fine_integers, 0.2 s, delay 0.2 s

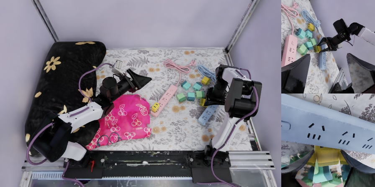R 319 -353 28, -17 -4 -99, -94 31 14, 41. L 321 4 251, 67 -74 -3, -37 -37 85, 69. Camera -178 19 964, 51 1 -86, 0 -100 -1
31869,-35335,2783,17536,-24079,-923,4144,32073,427,25095,16841,1627,9835,6899

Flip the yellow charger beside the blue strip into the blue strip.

34766,-30496,9718,20753,-25275,667,2694,28638,-8726,17785,16871,-938,10484,6980
